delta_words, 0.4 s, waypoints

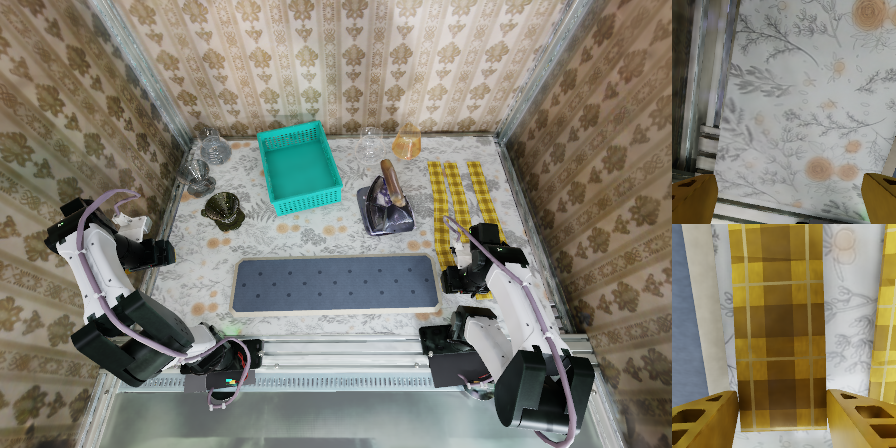R 305 814 274, -2 99 13, 100 2 4, 44. L -464 694 296, -3 98 18, 97 -1 24, 70. Camera 852, -2 87 50, 100 3 0

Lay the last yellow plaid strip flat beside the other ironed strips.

R right 3 down 9 near 16 tipnear 2 cw 1 tipright 1 close 3 L right 0 open 1
